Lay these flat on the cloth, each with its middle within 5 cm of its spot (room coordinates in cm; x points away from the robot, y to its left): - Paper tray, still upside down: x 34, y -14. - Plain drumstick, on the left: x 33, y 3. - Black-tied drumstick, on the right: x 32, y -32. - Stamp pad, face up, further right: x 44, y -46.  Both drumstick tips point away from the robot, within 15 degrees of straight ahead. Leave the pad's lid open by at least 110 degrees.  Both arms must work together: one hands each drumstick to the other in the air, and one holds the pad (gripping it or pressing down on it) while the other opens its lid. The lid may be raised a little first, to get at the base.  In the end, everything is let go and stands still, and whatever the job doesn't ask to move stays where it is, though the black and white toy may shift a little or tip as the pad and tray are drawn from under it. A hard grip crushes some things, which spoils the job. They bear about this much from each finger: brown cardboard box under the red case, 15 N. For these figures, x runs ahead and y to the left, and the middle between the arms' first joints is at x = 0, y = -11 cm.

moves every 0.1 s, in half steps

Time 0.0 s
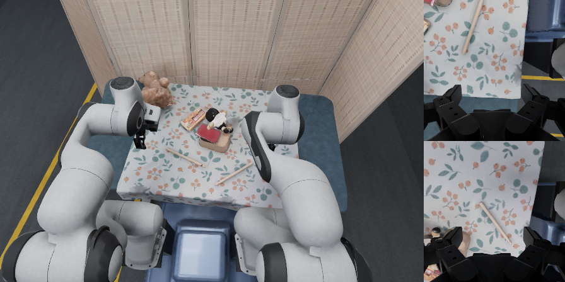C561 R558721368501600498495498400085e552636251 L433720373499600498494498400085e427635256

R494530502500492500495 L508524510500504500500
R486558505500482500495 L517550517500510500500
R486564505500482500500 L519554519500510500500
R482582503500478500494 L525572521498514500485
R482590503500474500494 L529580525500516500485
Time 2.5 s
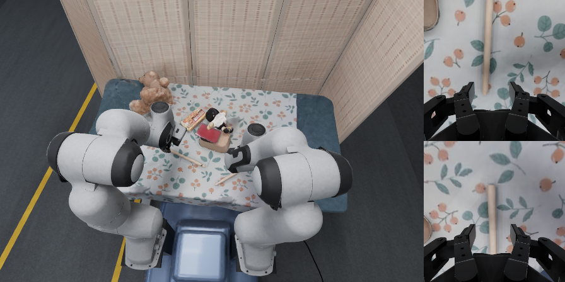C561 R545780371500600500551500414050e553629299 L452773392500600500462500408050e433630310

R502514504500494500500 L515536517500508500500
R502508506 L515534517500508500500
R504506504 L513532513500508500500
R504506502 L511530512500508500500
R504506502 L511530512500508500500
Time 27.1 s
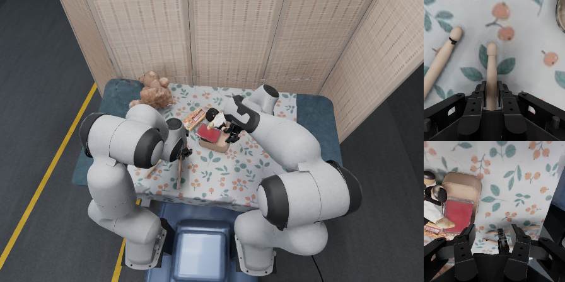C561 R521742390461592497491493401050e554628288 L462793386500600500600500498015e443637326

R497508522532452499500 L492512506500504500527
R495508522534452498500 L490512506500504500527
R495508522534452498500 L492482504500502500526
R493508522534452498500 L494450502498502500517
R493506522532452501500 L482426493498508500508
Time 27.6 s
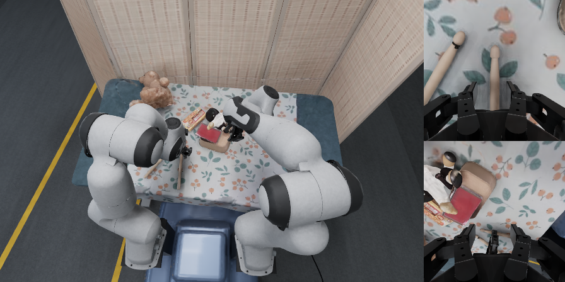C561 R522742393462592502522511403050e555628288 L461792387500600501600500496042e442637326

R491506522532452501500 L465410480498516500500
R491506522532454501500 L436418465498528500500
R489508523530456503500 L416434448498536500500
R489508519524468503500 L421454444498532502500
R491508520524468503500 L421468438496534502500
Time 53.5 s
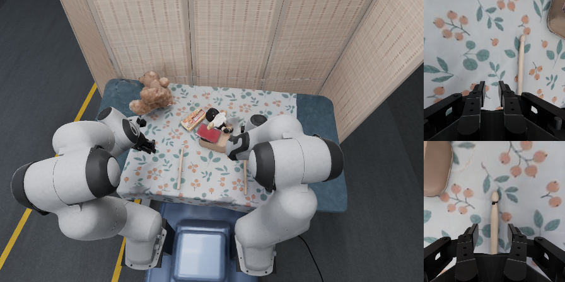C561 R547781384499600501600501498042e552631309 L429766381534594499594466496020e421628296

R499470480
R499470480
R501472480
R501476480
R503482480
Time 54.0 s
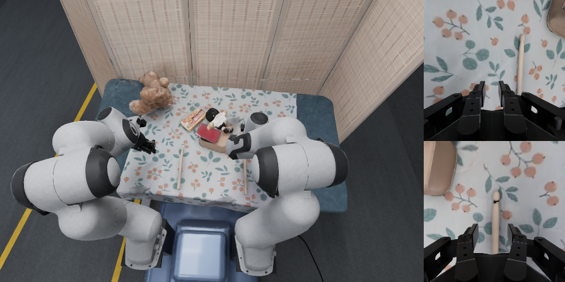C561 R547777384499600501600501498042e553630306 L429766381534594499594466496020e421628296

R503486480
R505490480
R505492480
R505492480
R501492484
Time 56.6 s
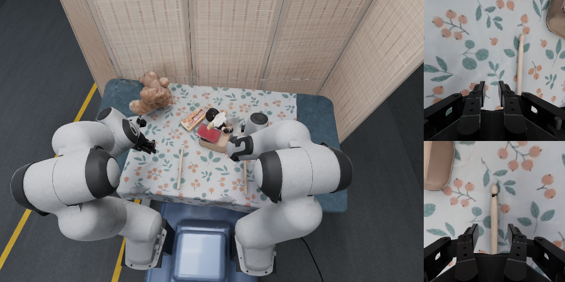C561 R547776381500600500600500496042e554629303 L429766381535594499594465496020e421628296

R479468521500520502500
R469462525498534502507
R461460526498544502507
R453466526496550504505
R449470526496554504500
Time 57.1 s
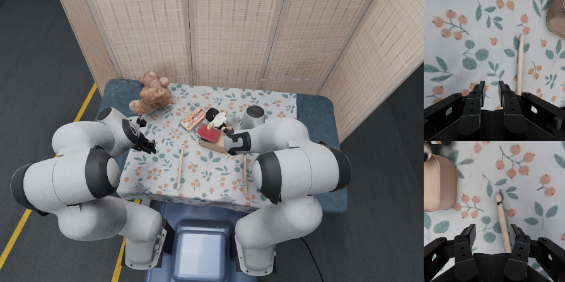C561 R543771387500600500596500474049e553629303 L429766381535594499594465496020e421628296

R445476529496556506507
R443482533496556506507
R442488535494556506505
R442492537494556506500
R442494539494556506507
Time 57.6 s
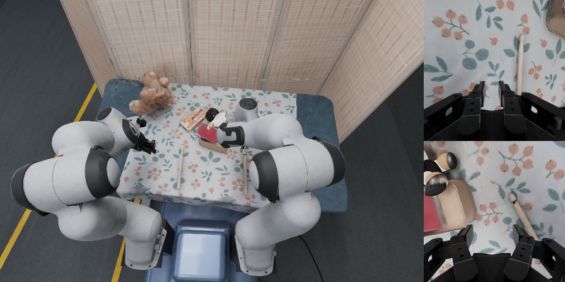C561 R534767394498600501582502443057e551630305 L429766381535594499594465496020e421628296

R442494539494556506507
R442492539494556506505
R442492539492558506500
R442490539492558506507
R440490541494558506507
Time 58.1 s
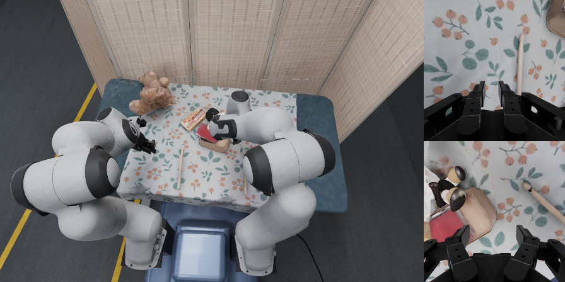C561 R524765402496600501558503418068e547632310 L429766381535594499594465496020e421628296

R440490541494556506505
R440492539494556506500
R440492539492556506507
R442492539492556506507
R442490541494556506505
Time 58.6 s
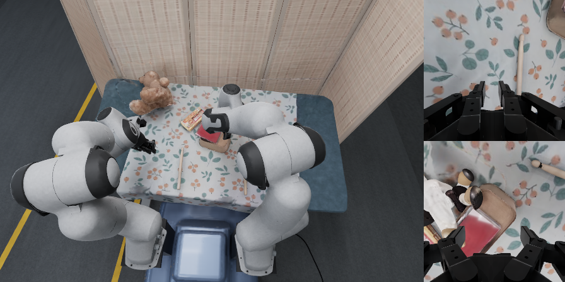C561 R515764410495600502527503404077e544634315 L429766381535594499594465496020e421628296

R440490541494558506500
R440490539494558506507
R440492539494556506507
R440494537494556506505
R438496537492556508500
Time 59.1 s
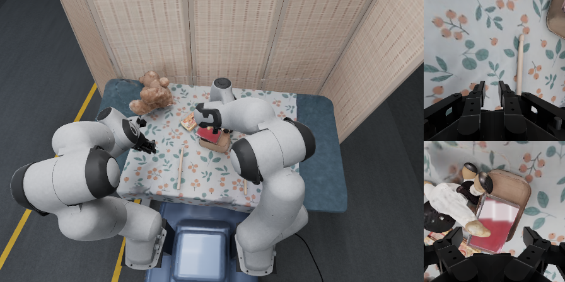C561 R505762417494600504493503400085e540637320 L429766381535594499594465496020e421628296

R428500539492556508500
R418502542494556506500
R410510542494556506500
R406516540494552506500
R425516531494542506500
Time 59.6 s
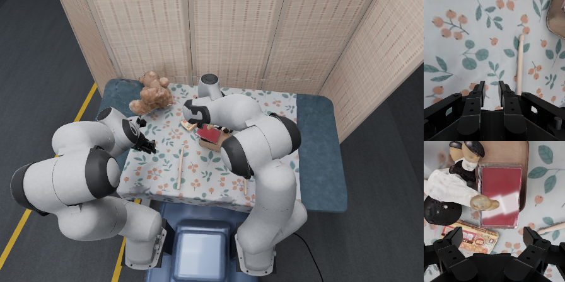C561 R491763424492600505461502408085e533641326 L429766381535594499594465496020e421628296

R439526527494534504500
R453530522494526504500
R461530520494522504500
R471522515496518504500
R481522513496512504500
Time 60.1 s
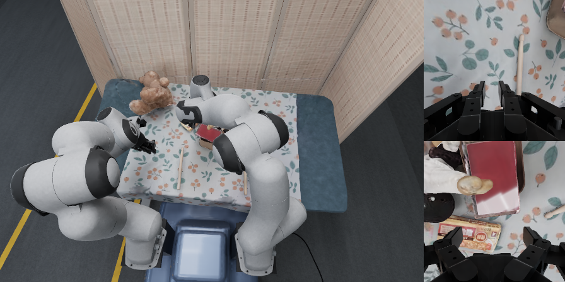C561 R484769427493600505449500414085e528646331 L429766381535594499594465496020e421628296

R486520509498508504500
R490518506498506504500
R490516506500506504500
R488516507500506504500
R488516507500504506500
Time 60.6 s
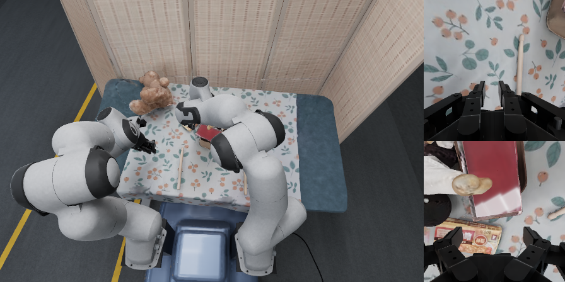C561 R483773427493600504448500414085e527648333 L429766381535594499594465496020e421628296

R488516507500504506500
R488512507500504506500
R488506507500504506500
R488500507500504506500
R488496507500502506500
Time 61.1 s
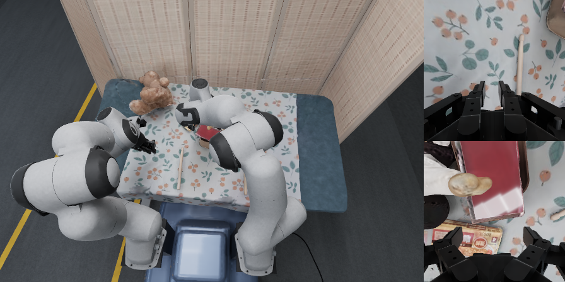C561 R483775428493600504448500415085e526649334 L429766381535594499594465496020e421628296

R488496505
R490496504
R492498502
R494498502
hold
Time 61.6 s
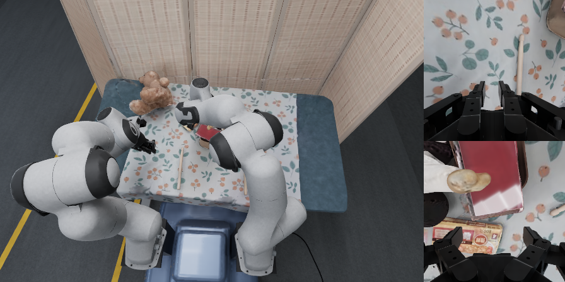C561 R482775428491600504446498416085e526649334 L429766381535594499594465496020e421628296

hold
hold
hold
hold
hold
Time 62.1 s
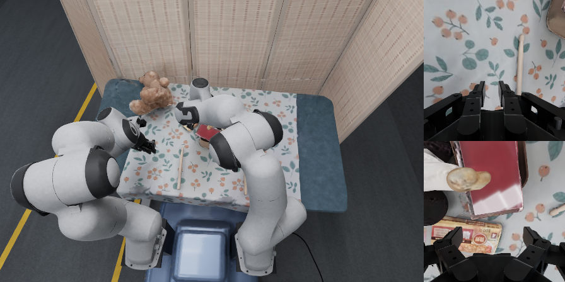C561 R482775428491599504447498415085e526650335 L429766381535594499594465496020e421628296

R498514502500504500500
R496528506500506500500
R496538506500506500500
R496542506
R498536504
R500530502
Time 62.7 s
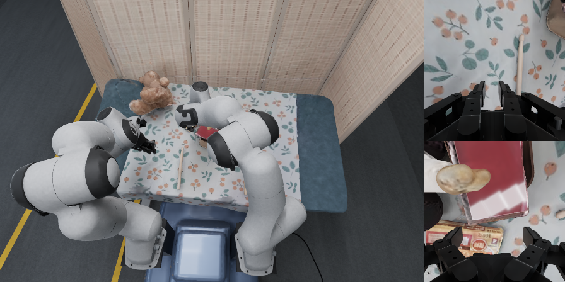C561 R481781429491599504446498416085e524652337 L429766381535594499594465496020e421628296

R502518498
R504510494
R504502490
R501500486
R501498480500500500500
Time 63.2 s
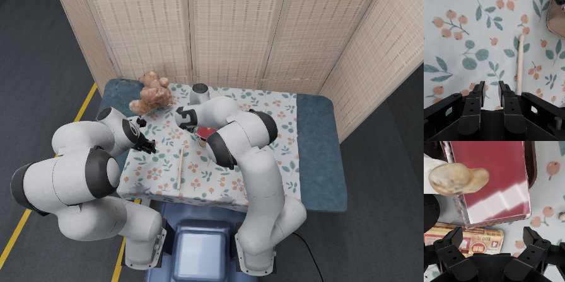C561 R481783429491599504446498416085e524654338 L429766381535594499594465496020e421628296

R503498476500496500500
R505498474500490500500
R507496472500484498500
R511494471502478498500
R513490471502474498500
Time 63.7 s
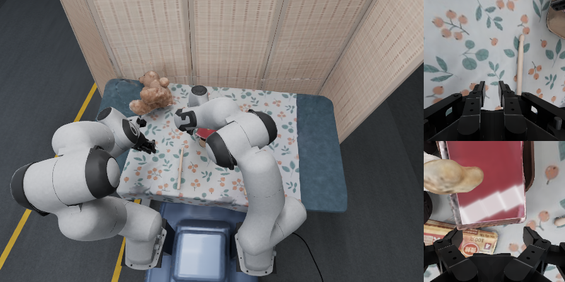C561 R480785426490599504453499412085e524654338 L429766381535594499594465496020e421628296

R517488471504474498500
R521486471504472498500
R523484473504476498500
R527484473502478496500
R529484475502484496500
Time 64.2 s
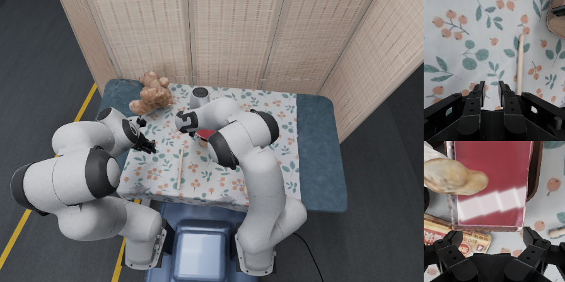C561 R481785424489599504466500406085e525653337 L429766381535594499594465496020e421628296

R531484475502488496500
R529484475502490496500
R531486475502494496500
R533486474
R529486477500496496493
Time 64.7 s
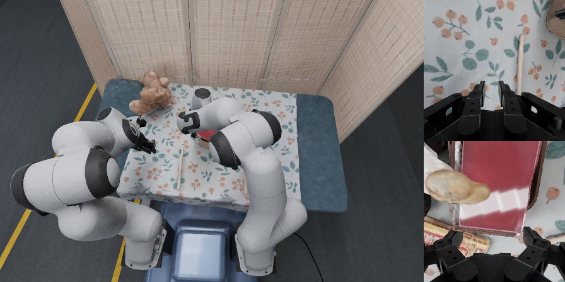C561 R483785423490599504469500405084e526652337 L429766381535594499594465496020e421628296

R525486479500496496493
R521486481500498498495
R517486481
R517486481
R517486481
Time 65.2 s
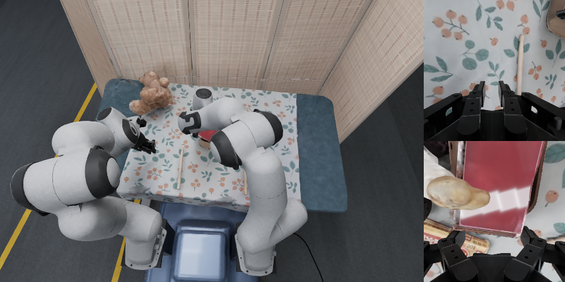C561 R484785423490599504470500405078e527651336 L429766381535594499594465496020e421628296

R515488483
R509490488
R506494492
hold
hold
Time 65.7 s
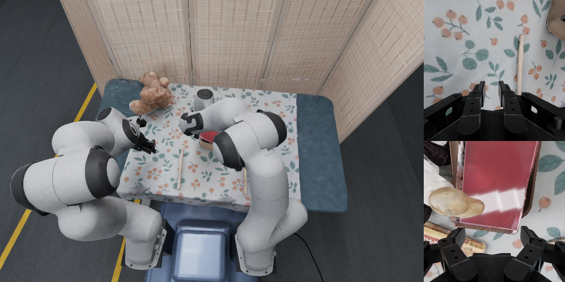C561 R486783420490599504471501404078e529649335 L429766381535594499594465496020e421628296

R498504504
R496504504
R496504504
R498504504
R498504504
R498504504
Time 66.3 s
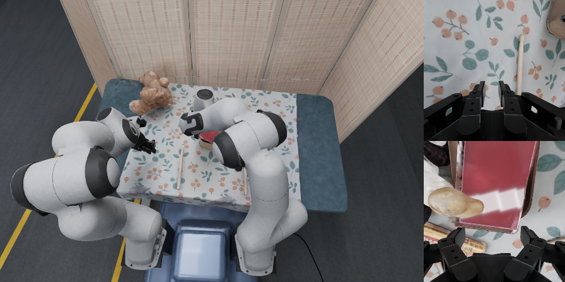C561 R486783420490599504470501405078e529649335 L429766381535594499594465496020e421628296

R498504504
R498504504
R498504504
R498504504
R498504504
R498504504
R498502504
R498502504
hold
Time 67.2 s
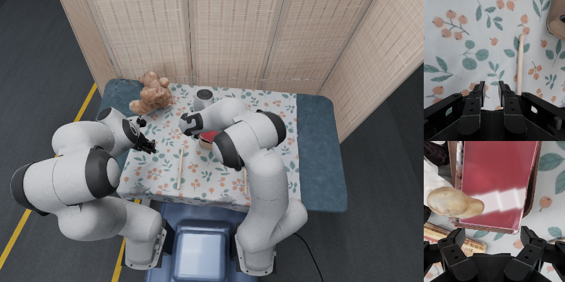C561 R486784420490599504470501405078e528649335 L429766381535594499594465496020e421628296

hold
hold
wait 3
R500498498500500500507
R500498498500500500507
R500498498500500500505
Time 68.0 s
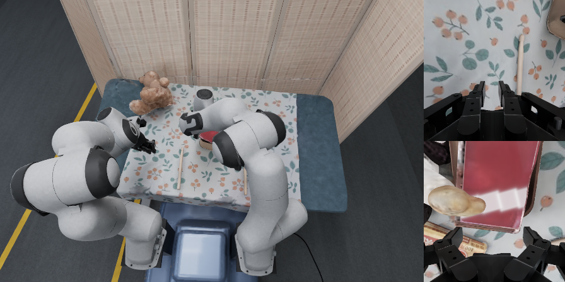C561 R486784421490599504470501405085e528649335 L429766381535594499594465496020e421628296

hold
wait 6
R502498502500496498500
R504498504500494498500
R504498506
R506498508
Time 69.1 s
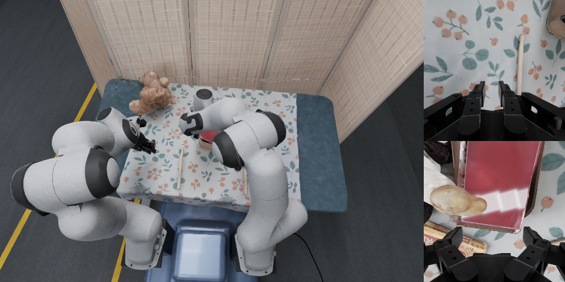C561 R486784421491600504471501404085e528649335 L429766381535594499594465496020e421628296

R508500510
R510500510498502500500
R512502509
R510502510
R508502508
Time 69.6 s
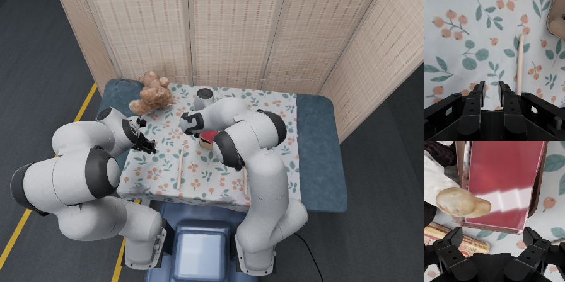C561 R487783422491599504470502404085e529649335 L429766381535594499594465496020e421628296

R506502506
R504504504
R504504504
R504504504
R504504504
R502504502
hold
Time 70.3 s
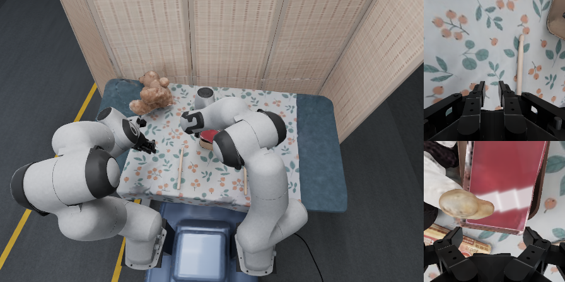C561 R487784423491600504470501405085e529649336 L429766381535594499594465496020e421628296

hold
hold
hold
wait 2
R500498502500504500500
R502498502500508500500
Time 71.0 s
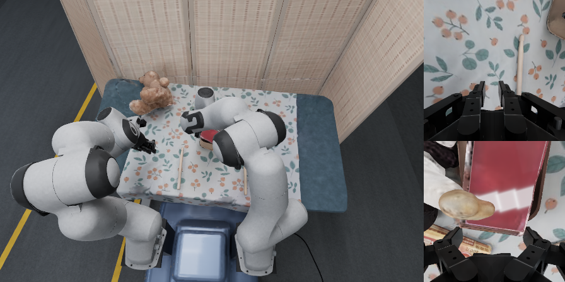C561 R487784423491600503470500405085e529650336 L429766381535594499594465496020e421628296

R504498504500514500500
R504498502498516500500
R504500502498520500500
R502500500498520500500
R502500500498520498500
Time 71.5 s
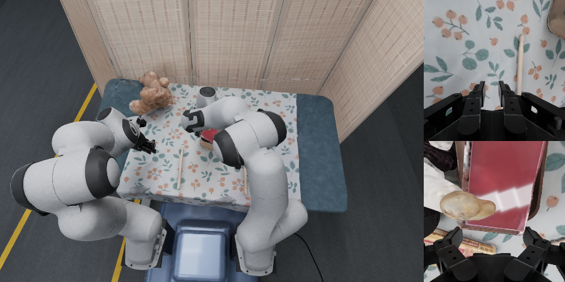C561 R489784424490599503463499407085e529650336 L429766381535594499594465496020e421628296

R502502498498520498500
R500502496498516498500
R500502496500512498500
R498504494500510498500
R498504494500508498500
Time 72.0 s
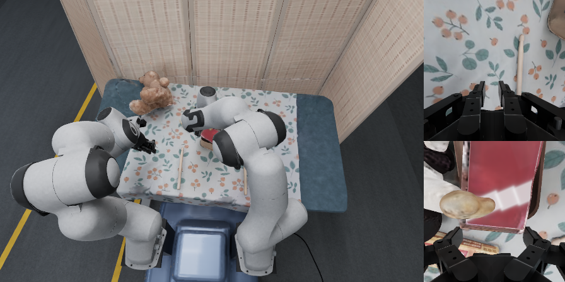C561 R489783424491600503458499409085e528650336 L429766381535594499594465496020e421628296

R498504494500508498500
R498502494500506500500
R500502496
hold
hold
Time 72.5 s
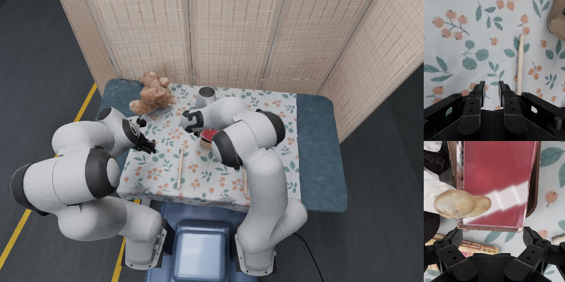C561 R489784424491600503455499410085e528650336 L429766381535594499594465496020e421628296

hold
R496496504500512500500
R490496508502524500500
R491496516500528500500
R491496522500528502500
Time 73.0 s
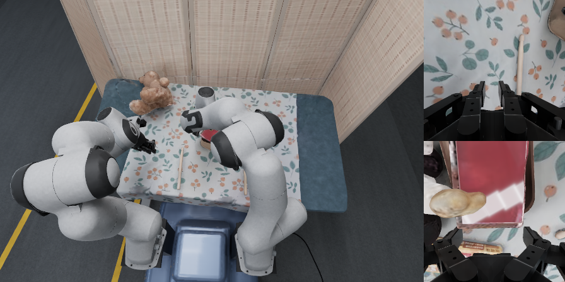C561 R488784424492600504446499416085e527650336 L429766381535594499594465496020e421628296

R495496522500522502500
R497498518500516502500
R501500512500510500500
R504502506500506500500
R500502502
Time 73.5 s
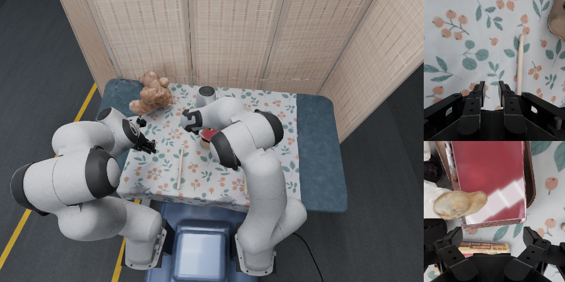C561 R489783425492600505438499421085e527650336 L429766381535594499594465496020e421628296

R498502500
R494500496
R494500492500496500500
R494500490500492500500
R495500488500488500500
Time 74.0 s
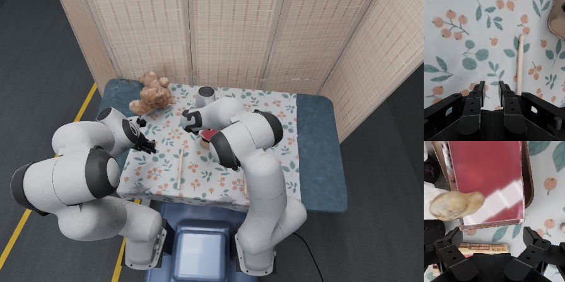C561 R489784425492600504439499421085e526650336 L429766381535594499594465496020e421628296

R497498488502482500500
R499498486502476500500
R499496486504472500500
R497496484504472500500
R497492484504472500500
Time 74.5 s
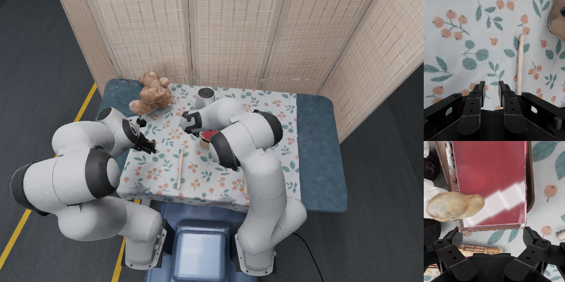C561 R489785423492600504446499416085e526650336 L429766381535594499594465496020e421628296

R499490484504472500500
R501488488504478500500
R502486492504484502500
R502486494502488502500
R502486494502488502500
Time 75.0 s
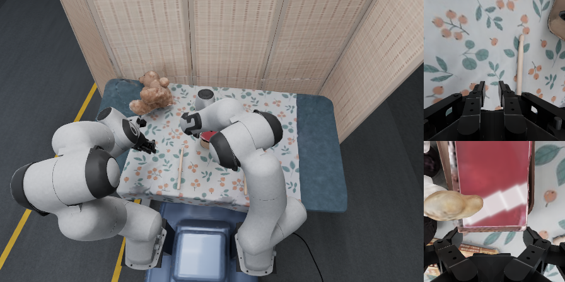C561 R488785422492600504452500412085e526650335 L429766381535594499594465496020e421628296

R502486494502490502500
R502486496502492500500
R502488496
R502494498
hold
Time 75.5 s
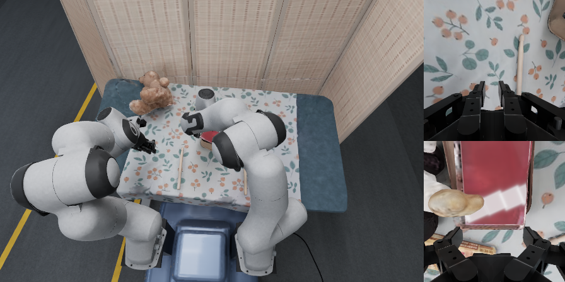C561 R489783422492600505456500410085e528649334 L429766381535594499594465496020e421628296

hold
R500504500
hold
hold
hold
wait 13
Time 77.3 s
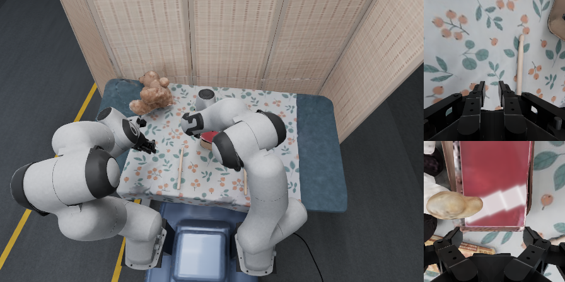C561 R489784421492600504456500410085e528649334 L429766381535594499594465496020e421628296

hold
R498498504
R500498502
R504500500
R506500500
R510500498
R510500498
R510500496
R510500496
R510500496
R510500496
R510500496
R510500498
R508498498
R506498498
R502496498
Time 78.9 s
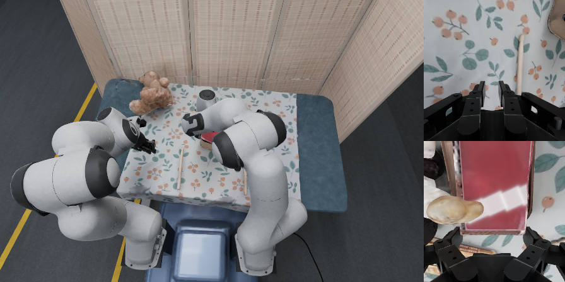C561 R490784421492600504455500411085e528649335 L429766381535594499594465496020e421628296

R502496498
R500494498
R500494498
R500494498
R500496498
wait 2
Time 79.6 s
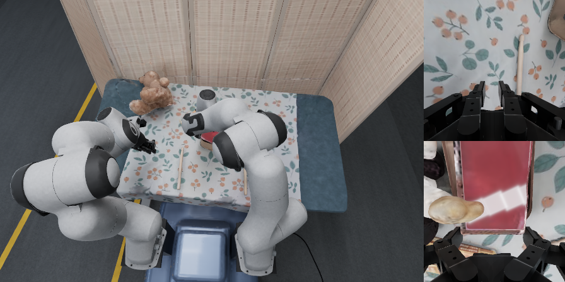C561 R490784421492600505455501411085e528648334 L429766381535594499594465496020e421628296

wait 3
R504500498
R506500498
R510500496
R510500496
R508500496500498502493
R504500498500498502493
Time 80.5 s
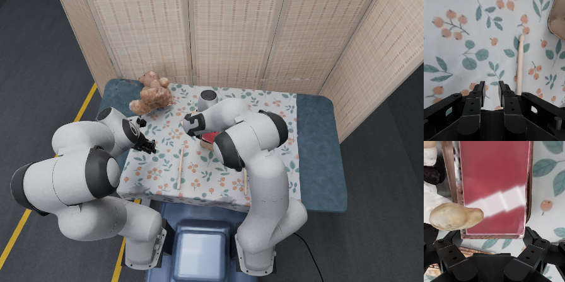C561 R492784420492600504455500411083e529648334 L429766381535594499594465496020e421628296

R502500500502498502495
R500500500502498502495
R498500500500498502495
hold
hold
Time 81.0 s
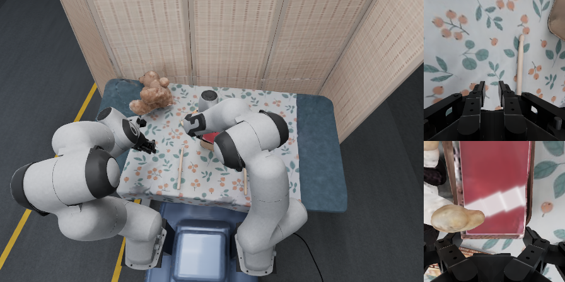C561 R492784420492600505456501410083e529648334 L429766381535594499594465496020e421628296

hold
R496500500
R496500500
hold
hold
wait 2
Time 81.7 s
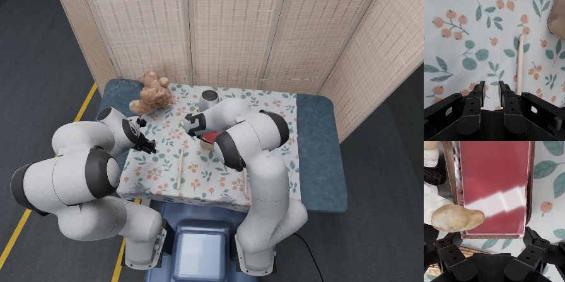C561 R492784420491600504456500410083e530647334 L429766381535594499594465496020e421628296

hold
hold
hold
hold
R500498500500502500460
R500494500
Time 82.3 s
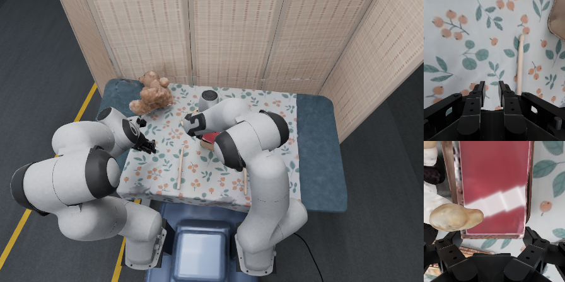C561 R492784420491600504456500410083e530647334 L429766381535594499594465496020e421628296

R495496488500500500490
R491496476500498500490
R488496466500496500490
R488496458502494498490
R492494448502490498490
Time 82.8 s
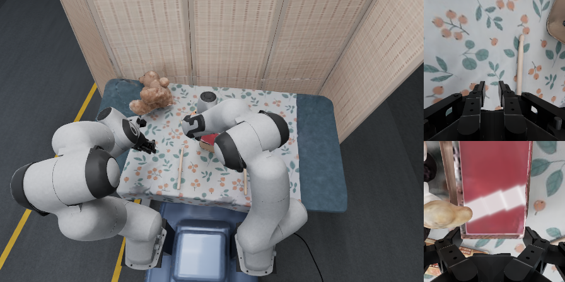C561 R490784417491599504458499409083e529647333 L429766381535594499594465496020e421628296

R493494442502486498490
R495494434502484498490
R497494432502486498490
R498496422502490498490
R498494418502492498490
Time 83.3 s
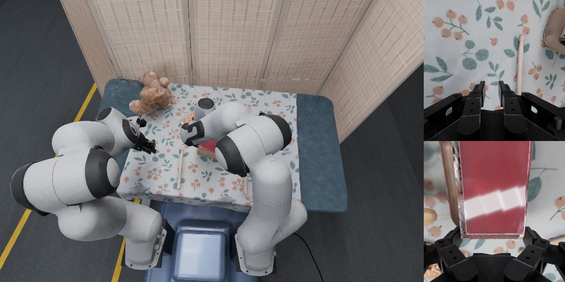C561 R487784406490599503464499407083e530643328 L429766381535594499594465496020e421628296

R498494406502494498490
R495494396
R495494390
R493494386
R498494410
